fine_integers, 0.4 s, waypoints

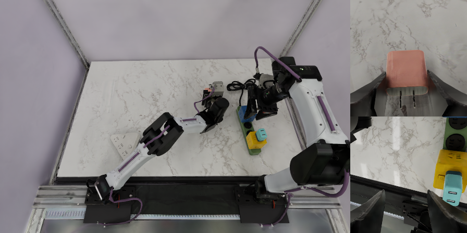R 266 -264 203, 20 30 -93, 7 -95 -30, 49. L 486 -136 52, 99 5 -12, 4 -100 -1, 42. Camera -111 15 855, 50 3 -87, 1 -100 -3
26648,-26354,20332,-28197,-537,-2979,4900,48561,-13612,5190,-23214,-465,-20656,4238

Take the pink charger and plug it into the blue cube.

29614,-20887,23272,-25421,474,-2141,5292,45745,-12713,12317,-24512,1238,-23597,0
